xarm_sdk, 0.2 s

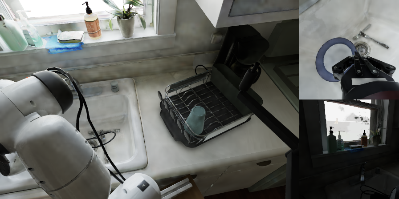R 482 161 -80, 45 -46 -77, -83 -54 -17, 4. Camera -81 -51 835, 57 -25 -78, -40 -92 0
arm.set_servo_cartesian([482.2, 160.7, -80.0, -167.7, -38.3, -64.6])
arm.set_gripper_position(40)

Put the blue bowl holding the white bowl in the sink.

arm.set_servo_cartesian([483.0, 161.0, -81.0, -167.6, -38.6, -64.8])
arm.set_gripper_position(0)
